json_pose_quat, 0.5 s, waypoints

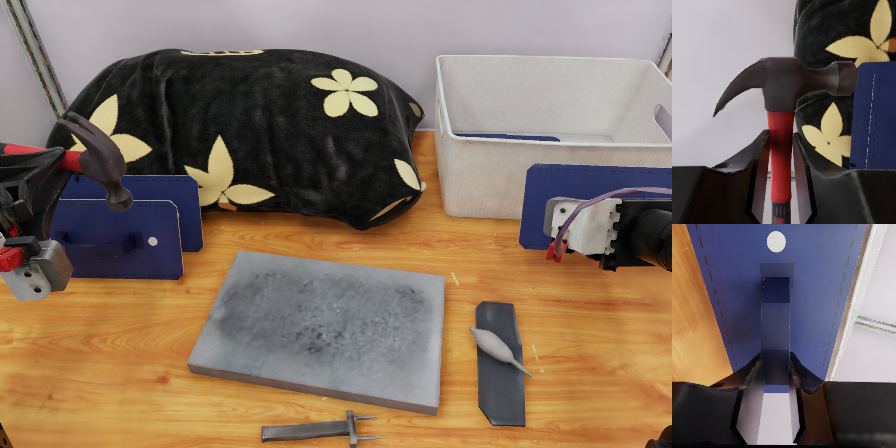R 342 -371 121, 87 13 -48, 49 -2 87, 20. L 283 298 235, 75 -66 -1, -2 -1 -100, 22. Camera -155 -23 549, 75 4 -67, 3 -100 -2
{"right": {"position": [0.342, -0.371, 0.121], "rotation": [0.315, 0.591, 0.626, 0.399], "gripper": 0.020}, "left": {"position": [0.283, 0.298, 0.235], "rotation": [0.284, -0.296, 0.645, -0.645], "gripper": 0.022}}

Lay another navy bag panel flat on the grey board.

{"right": {"position": [0.260, -0.203, 0.147], "rotation": [0.116, 0.706, 0.664, 0.217], "gripper": 0.000}, "left": {"position": [0.283, 0.298, 0.236], "gripper": 0.000}}
